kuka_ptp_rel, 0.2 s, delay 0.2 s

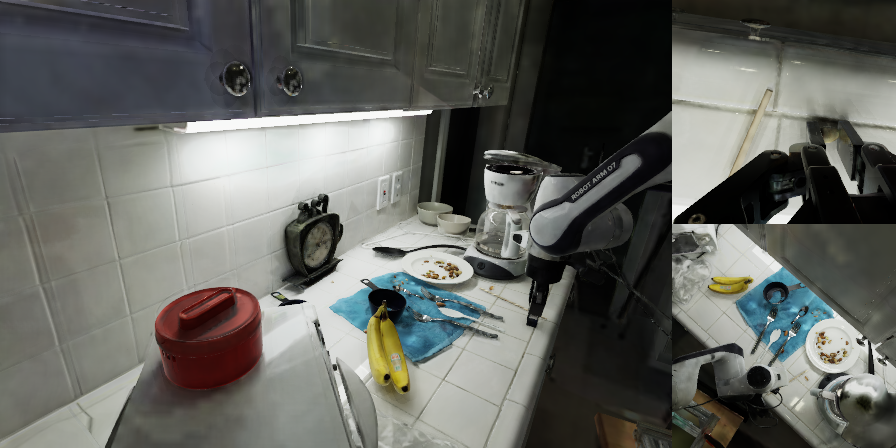R joints -15 -2 -34 -146 -2 145 -44, 294 -339 10, 0 0 -100, 5 100 0, 13. Camera 395 525 506, 41 -85 -34, -90 -44 2

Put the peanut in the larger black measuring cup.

GRIP(12.0)
